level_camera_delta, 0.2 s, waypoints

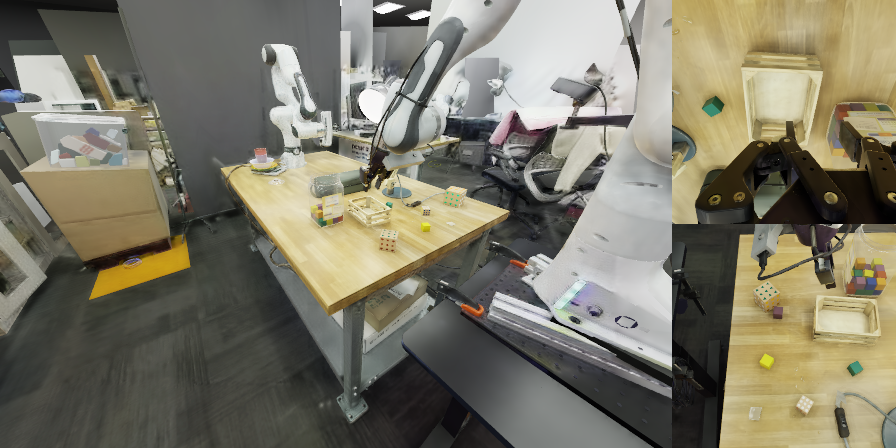R 121 301 797, -18 94 30, -87 -1 -49, 47. Camera 461, -1 49 87, 100 3 0

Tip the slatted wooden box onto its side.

R480535515505501501501
